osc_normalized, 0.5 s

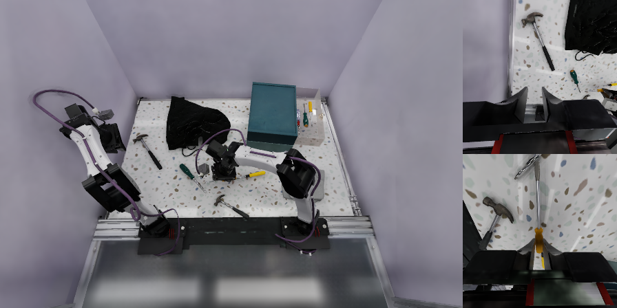R 214 25 49, -3 25 -97, 99 14 0, 17. L 287 475 203, 42 -2 -91, 19 -98 11, 30. Camera -173 12 964, 49 0 -87, -1 -100 0

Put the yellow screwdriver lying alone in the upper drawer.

[0.006, -0.001, 0.106, 0.000, 0.000, 0.000, 1.00, 0.000, 0.000, 0.000, 0.000, 0.000, 0.000, 0.31]
